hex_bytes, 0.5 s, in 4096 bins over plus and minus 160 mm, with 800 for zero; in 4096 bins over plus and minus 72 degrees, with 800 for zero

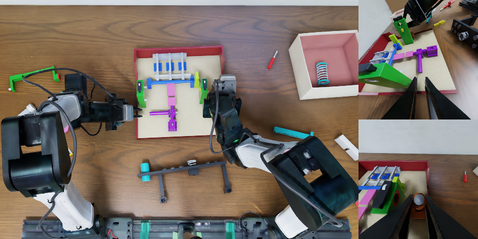R 118 814 374, -4 43 90, 100 0 4, 23. L -118 833 305, 88 45 16, 4 26 -97, 16. Camera 900, 0 95 32, 100 0 0

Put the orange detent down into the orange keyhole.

7F57ED7F8800800800CC3800800800800800800D28
